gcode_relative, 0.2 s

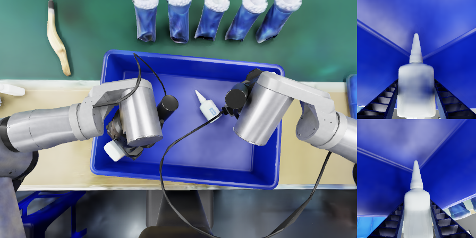R 442 -271 148, 32 -35 -88, 85 51 10, 45. L 248 180 116, -30 36 -88, -76 -65 -1, 60. Camera 300 -1 700, 6 -1 -100, 0 -100 1

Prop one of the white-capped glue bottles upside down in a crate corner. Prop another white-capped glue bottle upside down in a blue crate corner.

T1 G91 G1 X3.8 Y-1.0 Z-10.1 A-2.3 B0.5 C2.4 S0.0
T2 G91 G1 X-5.8 Y4.2 Z-0.1 A2.4 B2.4 C-0.3 S19.1
